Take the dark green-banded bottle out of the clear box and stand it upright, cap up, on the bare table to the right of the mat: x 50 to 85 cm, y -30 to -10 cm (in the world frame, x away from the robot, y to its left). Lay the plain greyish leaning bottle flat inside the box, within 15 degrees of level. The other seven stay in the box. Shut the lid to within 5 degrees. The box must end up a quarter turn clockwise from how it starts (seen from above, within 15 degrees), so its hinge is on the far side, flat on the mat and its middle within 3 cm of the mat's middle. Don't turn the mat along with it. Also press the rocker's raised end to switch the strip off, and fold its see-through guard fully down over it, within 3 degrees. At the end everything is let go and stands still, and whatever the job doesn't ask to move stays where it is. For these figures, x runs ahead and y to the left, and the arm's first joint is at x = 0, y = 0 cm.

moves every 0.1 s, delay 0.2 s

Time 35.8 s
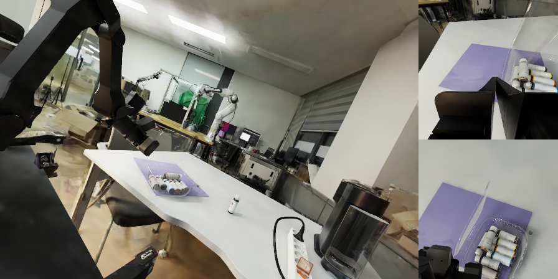C505 R458546420551549571580502440000

R504498494
R503496495
R503496495
R503496495
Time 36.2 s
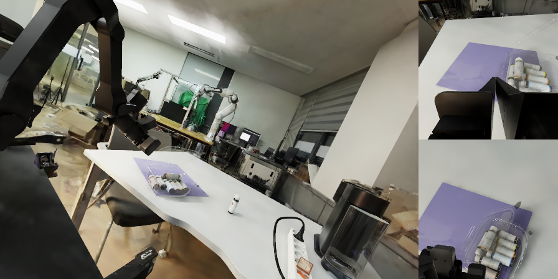C505 R460545418552550569579502439000

R504495494
R504494492
R506492491
R505492491
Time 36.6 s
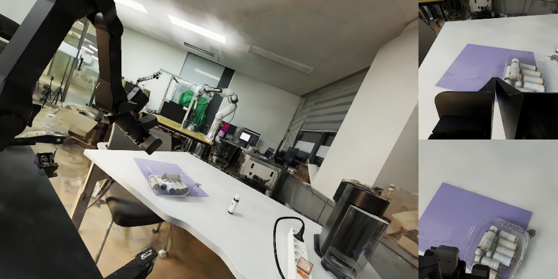C505 R461543415552550569579502439000

R503495495
R501499498
hold
hold
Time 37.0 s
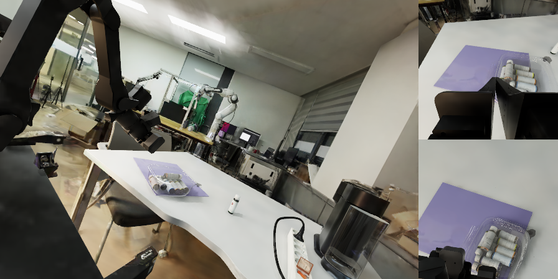C505 R463541412552550569579503439000

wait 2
R500500500499500499500
R503501501497499498500
R507503501493498497500
R510506501490496496500
R513507501488494495500
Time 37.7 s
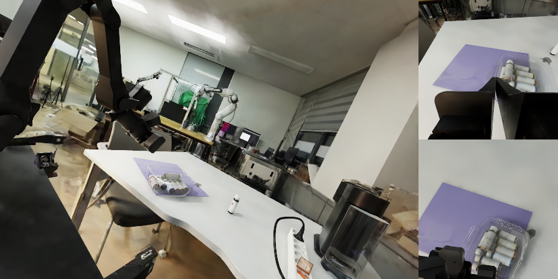C505 R464541413552552568580500440000

R516508501486493494500
R518509500483492493500
R519510498481490493500
R522509496481488494500
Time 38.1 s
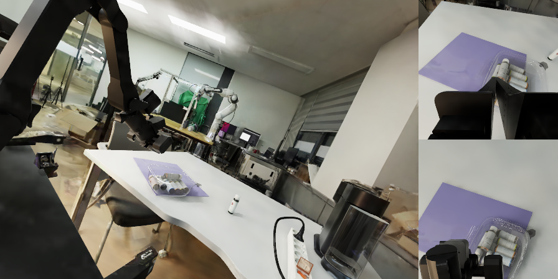C505 R469544413549560563584484449000

R523509494480487495500
R524510492480486495500
R523509489480484496500
R523508487480483497500
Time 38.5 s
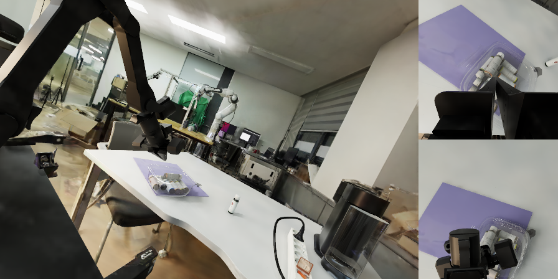C505 R478548411544572553590467470000

R522507485481483499500
R521505484483482500500
R520504482484482501500
R518503482486482502500
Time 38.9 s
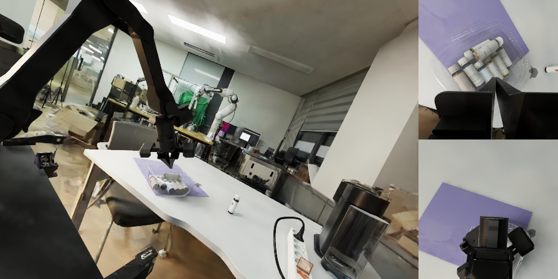C505 R486551405534584542593462502000

R517501481488482503500
R514499481490482504500
R512499481492483504500
R510499482494485504500
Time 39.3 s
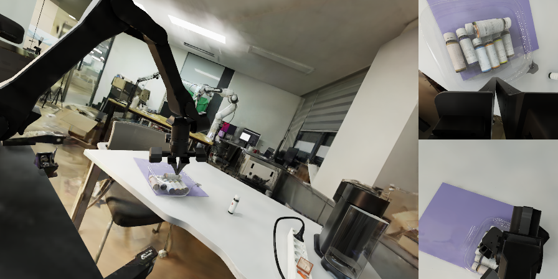C505 R493552397520592533590469531000

R509497484495487504500
R507497486496488504500
R506496487498490503500
R504497490499492503500
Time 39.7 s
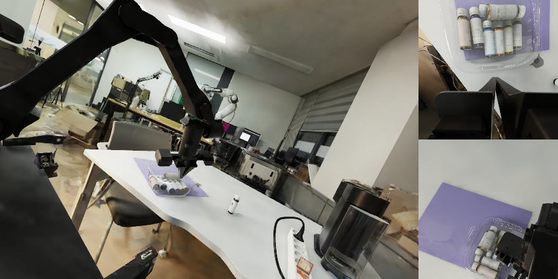C505 R497551390507596529583478551000

R503498493499494502500
R502499496499496501500
hold
hold
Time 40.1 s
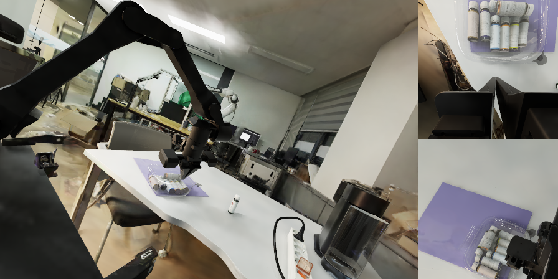C505 R498550387500596528578482559000

hold
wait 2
R499506501
R499512503
R498515504500501501500
